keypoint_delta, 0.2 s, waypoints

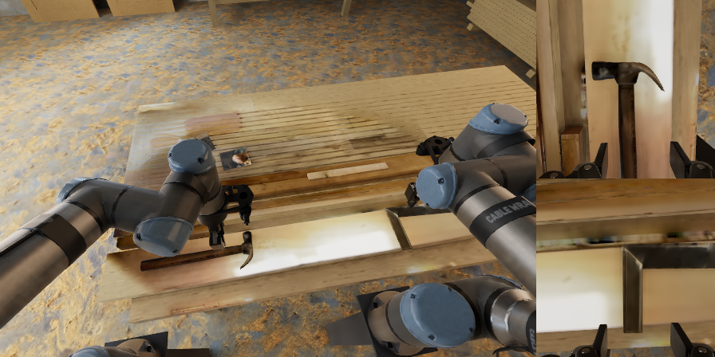R 435 634 345, 1 100 -3, 99 0 10, 56. L -133 644 253, 1 100 -7, 16 -7 -99, 56. Camera 803, -1 83 56, 100 1 0

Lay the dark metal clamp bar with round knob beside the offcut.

R500500499505499501496499500 L500498501499500503501500495
